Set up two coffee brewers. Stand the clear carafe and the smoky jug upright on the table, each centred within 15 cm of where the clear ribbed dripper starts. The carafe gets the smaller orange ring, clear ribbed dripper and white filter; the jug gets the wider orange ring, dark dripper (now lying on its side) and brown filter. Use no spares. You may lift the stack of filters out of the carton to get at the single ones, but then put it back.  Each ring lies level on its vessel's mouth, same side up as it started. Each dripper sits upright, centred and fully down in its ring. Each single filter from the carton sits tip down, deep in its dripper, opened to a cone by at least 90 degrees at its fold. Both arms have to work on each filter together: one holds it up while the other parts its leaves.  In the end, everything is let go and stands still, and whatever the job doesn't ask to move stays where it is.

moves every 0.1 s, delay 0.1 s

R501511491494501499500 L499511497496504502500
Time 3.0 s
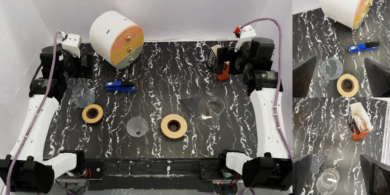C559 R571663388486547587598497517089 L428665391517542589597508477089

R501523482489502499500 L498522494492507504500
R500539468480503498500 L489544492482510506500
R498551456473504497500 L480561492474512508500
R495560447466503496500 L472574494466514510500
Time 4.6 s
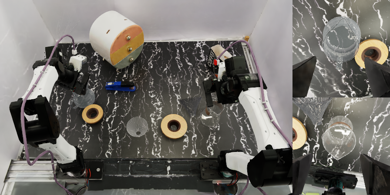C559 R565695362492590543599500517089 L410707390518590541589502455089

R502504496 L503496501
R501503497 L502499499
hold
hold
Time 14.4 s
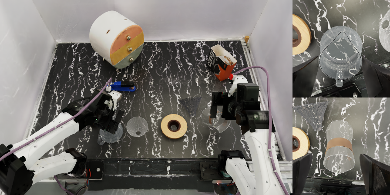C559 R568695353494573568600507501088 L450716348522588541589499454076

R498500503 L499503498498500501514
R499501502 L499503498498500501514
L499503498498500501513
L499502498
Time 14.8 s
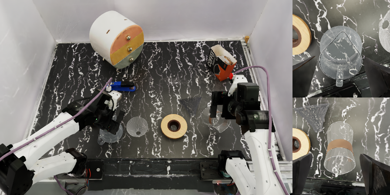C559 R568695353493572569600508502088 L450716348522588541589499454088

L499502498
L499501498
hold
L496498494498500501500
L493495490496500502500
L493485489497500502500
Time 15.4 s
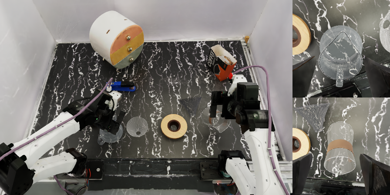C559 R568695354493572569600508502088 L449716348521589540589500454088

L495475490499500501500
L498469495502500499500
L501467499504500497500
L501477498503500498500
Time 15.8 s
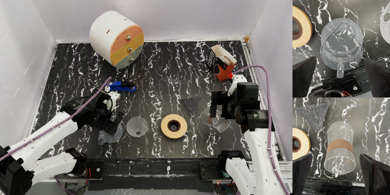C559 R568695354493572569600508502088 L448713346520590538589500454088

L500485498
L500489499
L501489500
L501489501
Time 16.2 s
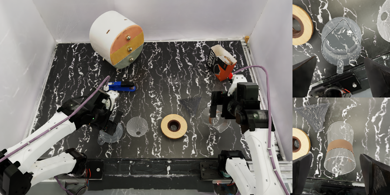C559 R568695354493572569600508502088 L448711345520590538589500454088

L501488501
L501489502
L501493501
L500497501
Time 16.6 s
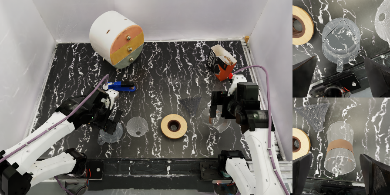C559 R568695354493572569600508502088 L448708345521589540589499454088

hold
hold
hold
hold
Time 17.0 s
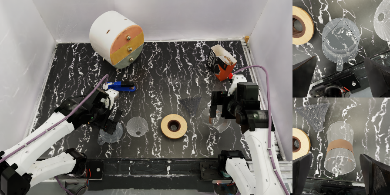C559 R568695354493572569600508502088 L448708345521589540589499454088

R500502501 L495499503499505501500
R500504502501500500500 L491497505498509501500
R500512501 L479487519499509501500
R500519500 L470479531500508500500
R500526498 L461477547503506499500
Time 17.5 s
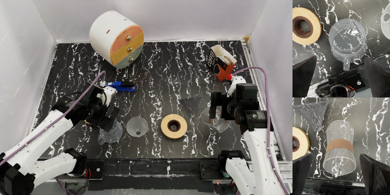C559 R568699353493574567600508502088 L443705349520589540589501454088

R500529497 L457480556506506499500
R500526498503500500500 L458507553505506499482
R500521499 L462528550504507499482
R500511502503500500500 L471549538502508498474
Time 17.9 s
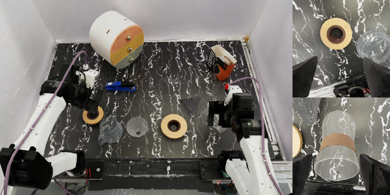C559 R568710350493575566600508502088 L427701365516589543591503459078

R500506503 L477562528499507498486
R500499504 L486557516498507497485
R500497505503500500500 L493544511500506497494
R500496504 L499523509503505497500
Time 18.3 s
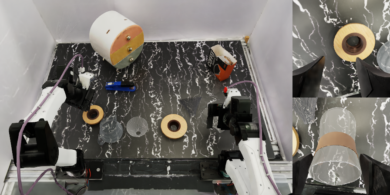C559 R568713350493574566600508502088 L418717372515591538591502458055

R500496504 L503513506504505496500
R500497503 L505508503502504496500
R500497503 L506509500501504496500
R500497503 L506510497500503496500
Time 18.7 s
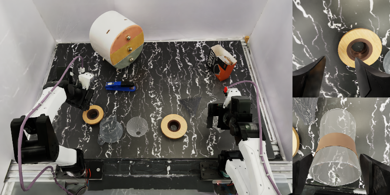C559 R568713350493574567600508502088 L417719375516590540590503457053

R500497502 L506510497500503496500
R500498501501500500460 L505509496499503496500
R500498501501500500460 L503505498499502497500
R500498500501500500460 L502502500
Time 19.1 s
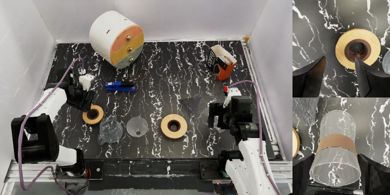C559 R568712351493573568600508502074 L418721374519590540589501455053

R500499500501500500460
R500499500500500500460
R500499500500500500460
R500499496497500500490
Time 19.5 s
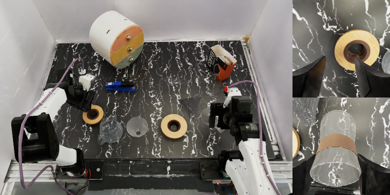C559 R568712351493573568600508502070 L418722374521589540589500454053

R501498493494500499490
R501489492487501498490
R501478494482501497490
R497463500478502497490
R494453505479503496490
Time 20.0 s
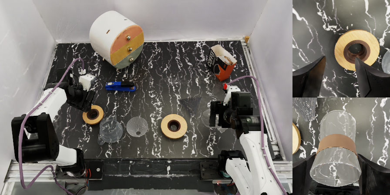C559 R568709350493581559600508502070 L418722374521589540589500454053

R483447505484503496490
R475446501488503497490
R463450497491502497490
R457453497493502498490
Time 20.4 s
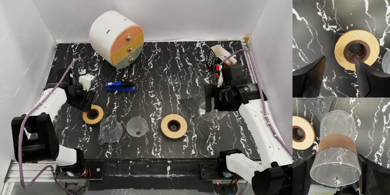C559 R560693356492588547600506506070 L418722374521589540589500454053

R450465502491502497490
R447474505491502496490
R445487509490502495490
R445496512490501494490
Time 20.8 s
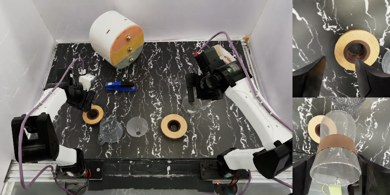C559 R540682359488591540599507514071 L418722374521589540589500454053

R446507514489500494490
R447514517489500493490
R450524517489499493490
R452529516489498493490
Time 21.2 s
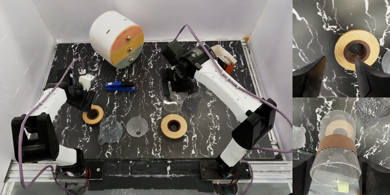C559 R519685366490595530598505519071 L418722374521589540589500454053

R455535514489498493490
R455537512489497494490
R459538509490498495490
R463538507491498495490
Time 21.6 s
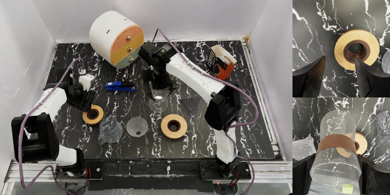C559 R503698374494598520597501523071 L418722374521589539589499454053

R475529502493499496490
R483519500494500497490
R493506495496501498490
R497496494
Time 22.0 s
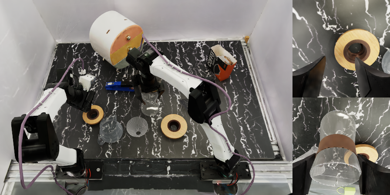C559 R494710377496599513596500527071 L418722374521590539589500454053

R501494493
R502494493498502498490
R502494493498502498490
R503494493498502498490
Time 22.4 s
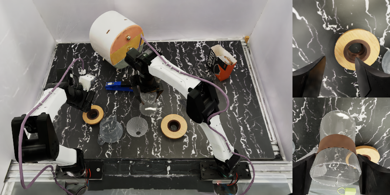C559 R493710377495599514596501527071 L418722374520590539589500454053

R503496493498502497490
R505499493498501497490
R504500495
R503501498
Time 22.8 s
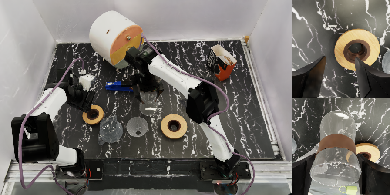C559 R493708377496599513597500525071 L418722374520590539589500454053

R502501499
hold
hold
hold
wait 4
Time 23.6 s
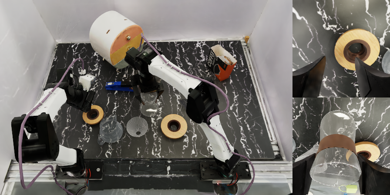C559 R494709376497599512597500525071 L418722374520590539589500454053

hold
hold
hold
hold
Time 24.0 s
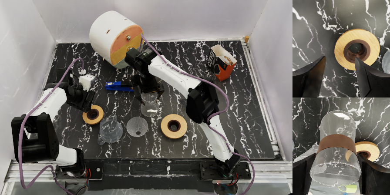C559 R494709376498599512597499525071 L418722374520590539589500454053

R498501502 L499502503502500501500
R496503503501500501490 L499504507504500501500
R495508503 L499514506503500501500
R495513502 L499521507504500500500
R497516501 L499526505502500500500
R498514501 L499528504
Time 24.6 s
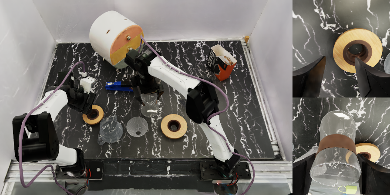C559 R494711376499599511597498525071 L418727373520590538589499455053

R497508502 L500519506502500500500
R496502504 L499511508503500500500
R496500504502500502490 L499503511504500500500
R496499504 L499500510504500501500
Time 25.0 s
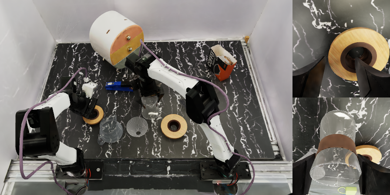C559 R495715375499599511597498526071 L418733371521591536589498455053

R496499504 L500500508503500500500
R496499504 L500500506
R496499504 L499500505
R496499504 L499500505
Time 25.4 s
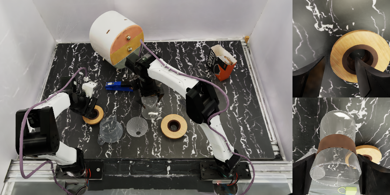C559 R495715375499599511597498526071 L418733372520590538589499455053

R496499504502500502519 L500500505502500500460
R496499504501500502519 L500500503501500500460
R497499503501501501518 L500500502501500500460
L500501500500500500470
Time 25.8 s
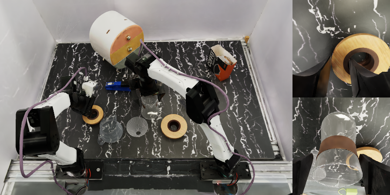C559 R494715376498599512597499526087 L418733374520590539589499455032

L500500500500500500470
R502501498 L500500500500500500470
R502502498
R505498495498500498500 L501497494497500500490
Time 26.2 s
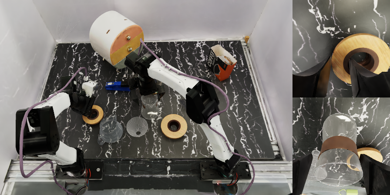C559 R493714376497599513597500525088 L418733374520590539589499455031

R507495493497500497500 L502494487494499500490
R507486492497500497500 L504477489494498500490
R507477492497500497500 L505461490493497500490
R505470492499500498500 L513439501496497500490
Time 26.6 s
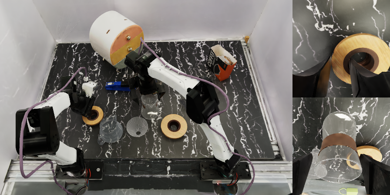C559 R493712376497599513597500525088 L418733372520591536590498456031

R504469491500501499500 L519423514501497500490
R508470485501500499500 L530419518503497500490
R512469479503500500500 L536424515501497500490
R523467473507499501500 L543433511499496500490
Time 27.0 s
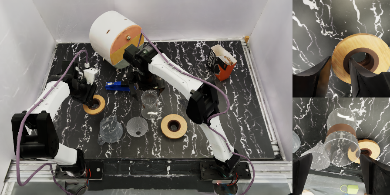C559 R492703375495599516597500525088 L425713379520590539590499456031

R532462468511499504500 L547440511498495500490
R540470471515499506500 L553451509497494500490
R540481480518499509500 L556457508497494500490
R540505491519499509494 L562465504499494500490
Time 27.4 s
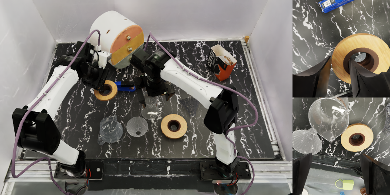C559 R503694363494597522596499527088 L442695385521589540589500454031

R538523500518498508494 L565469502500494500490
R538541507517498507485 L567482495501494500490
R537550512517498506489 L568491491501495499490
R535555510515498505485 L561503487500495500490
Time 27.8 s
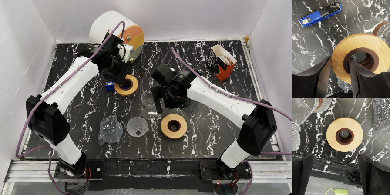C559 R518702357490594533596501526077 L466690385522589540588499453031

R532556508512498503492 L555508487500496500490
R522543507510498503491 L540506493501496500490
R515532507508498502500 L529501499503496499490
R505515509507498502500 L516492506505496498490
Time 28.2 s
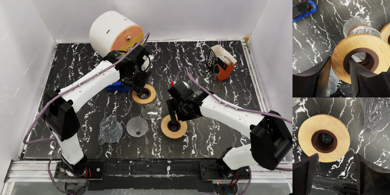C559 R530719355491592538597499525064 L482697378520592534587499452031

R501505510506498502500 L509485510506496497490
R500501509505498502500 L505482511507497497490
R502501506504498501500 L504483510506498497490
R503502504503499500500 L503484509506498498490
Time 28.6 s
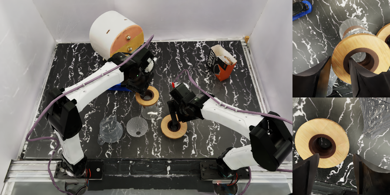C559 R530721356488590542596500526063 L485698378519592535588499453031

R504503502 L503484509505498498490
R504503501 L503486508505499498490
R503502501 L501490505503499499490
L499497501
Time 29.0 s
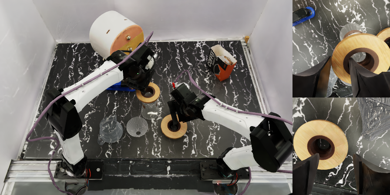C559 R531722357488589543596500527063 L486695380520590539589499454031

hold
hold
hold
hold
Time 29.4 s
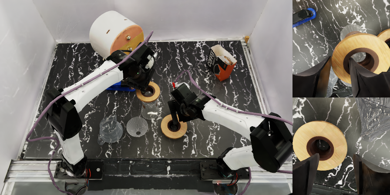C559 R531722357488589544596499527063 L486695380520590539589500455031

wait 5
R498503502501500501500 L502501499
R496505505502500502500 L504503500499500499490
R496514505502500502500 L505509502
R497522505 L506516503498500499490
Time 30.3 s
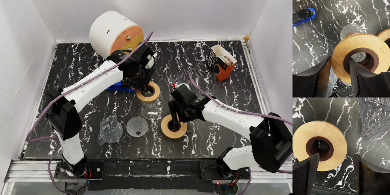C559 R531723357488589544596500527063 L485694380520590539589500455031

R499528503500500500500 L506523502
R501531501 L506530501497500500490
R499523502499500499500 L504534499496501500490
R498515502 L502533498496501501490
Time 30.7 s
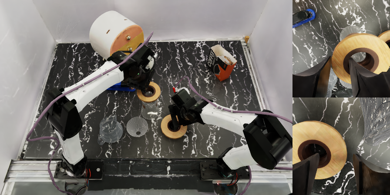C559 R532731356489589543596499527063 L486697381520590540589500455031

R497506505 L502527498497501500490
R497504504 L503522499
R499504502 L503518499
R499504501 L503515499
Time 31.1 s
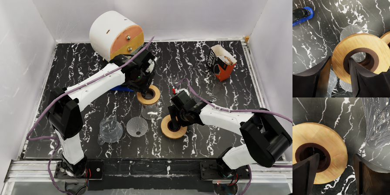C559 R531732357488589544596500527063 L486701381519590539590500455031

R500504501 L503515498
R500504501 L502515498497501500490
R500503501499500499460 L502515497497501500490
R500502500499500500460 L502513497497501500490
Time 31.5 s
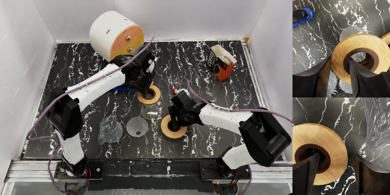C559 R531733357488589544596499527057 L486702381520590539589500455031

R500500500500500500460 L502509498
R499500500500500500460 L502504499
R499500500500500500460
R499500500500500500460
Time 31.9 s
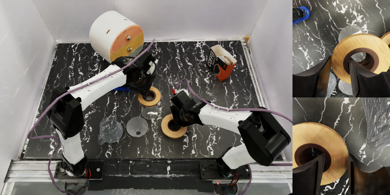C559 R532733357489589544596499527041 L487704380520591537589499455031

L499501499499500501522
L499501499499500501522
L499501499500500501521
hold
